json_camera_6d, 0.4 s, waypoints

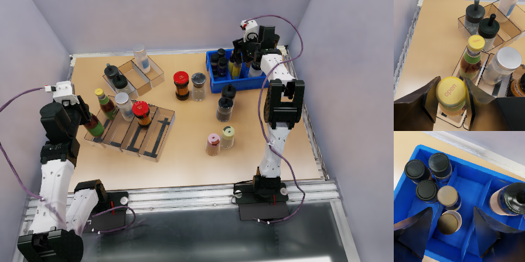R 189 -342 1073, -43 -43 80, 86 -45 23, 58. L -411 -87 860, -15 -71 69, 99 -14 7, 32. Camera 955, 0 -46 -89
{"right": {"position": [0.189, -0.342, 1.073], "rotation": [-0.261, -0.785, -0.562, 0.864, -0.450, 0.227], "gripper": 0.058}, "left": {"position": [-0.411, -0.087, 0.860], "rotation": [-0.047, -0.695, -0.717, 0.988, -0.139, 0.070], "gripper": 0.032}}

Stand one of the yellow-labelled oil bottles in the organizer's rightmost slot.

{"right": {"position": [0.186, -0.333, 1.085], "rotation": [-0.265, -0.784, -0.561, 0.859, -0.456, 0.232], "gripper": 0.058}, "left": {"position": [-0.409, -0.081, 0.871], "rotation": [-0.044, -0.687, -0.726, 0.989, -0.132, 0.065], "gripper": 0.015}}
